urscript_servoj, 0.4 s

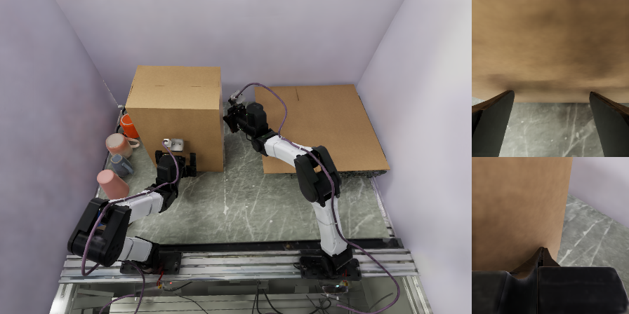R joints 32 128 93 24 -13 -2, 529 71 170, 69 70 -16, 71 -70 0, 0. L joints -16 78 24 33 -18 -2, 363 242 99, 94 2 -35, 0 -100 -7, 91. Camera -178 9 956, 55 2 -83, 3 -100 0
servoj([0.5652, 2.2263, 1.6302, 0.4267, -0.2307, -0.0391]) # right
rq_move(255) # right
servoj([-0.2863, 1.3639, 0.4214, 0.5685, -0.3068, -0.0270]) # left
rq_move(3) # left

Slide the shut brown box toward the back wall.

servoj([0.5176, 2.4238, 1.9637, 0.2935, -0.2714, -0.0408]) # right
servoj([-0.2265, 1.5785, 0.6411, 0.6962, -0.2925, -0.0438]) # left
rq_move(1) # left
